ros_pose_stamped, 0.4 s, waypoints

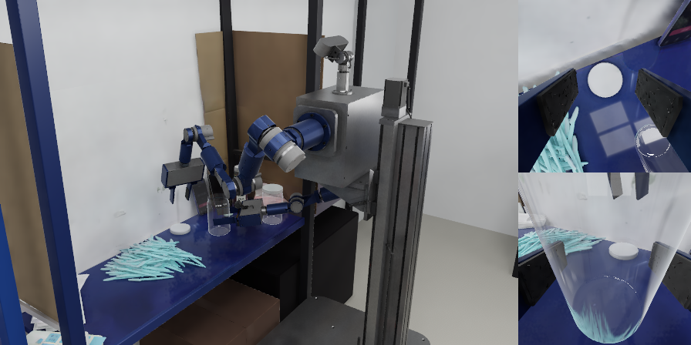R 434 127 89, 83 52 -17, 53 -85 -1, 83. L 589 177 146, 34 -14 -93, -37 -93 0, 57. Camera -718 1445 906, 55 -76 -34, -81 -59 0
right_pose: {position: {x: 0.4336, y: 0.1275, z: 0.0885}, orientation: {x: -0.737, y: -0.210, z: -0.618, w: 0.180}}
right_gripper: {position: 0.0834}
left_pose: {position: {x: 0.5893, y: 0.1774, z: 0.1457}, orientation: {x: 0.964, y: -0.187, z: 0.186, w: 0.036}}
left_gripper: {position: 0.0565}

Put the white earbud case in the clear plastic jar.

right_pose: {position: {x: 0.4333, y: 0.1284, z: 0.0912}, orientation: {x: -0.735, y: -0.209, z: -0.619, w: 0.181}}
right_gripper: {position: 0.0426}
left_pose: {position: {x: 0.5658, y: 0.0593, z: 0.0879}, orientation: {x: 0.953, y: -0.154, z: 0.262, w: 0.008}}
left_gripper: {position: 0.0566}
